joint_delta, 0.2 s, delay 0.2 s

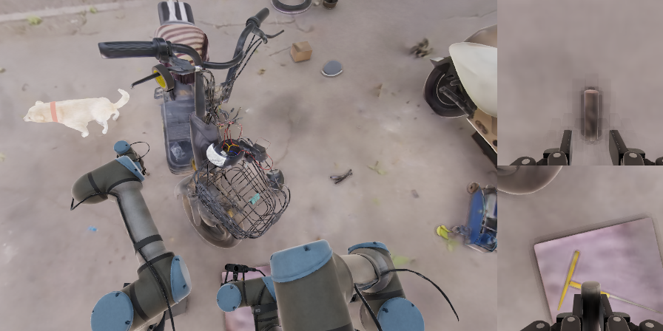R joints 10 -131 -130 -15 85 105, 79 57 311, 13 -9 -99, -7 -99 8, 17. L joints -57 -182 -52 -37 89 -84, 704 676 46, -1 0 -100, 89 45 0, 37. Camera 77 21 1467, 43 1 -90, 2 -100 0

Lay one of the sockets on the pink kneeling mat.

R470260547726535402483 L500500500500500500499
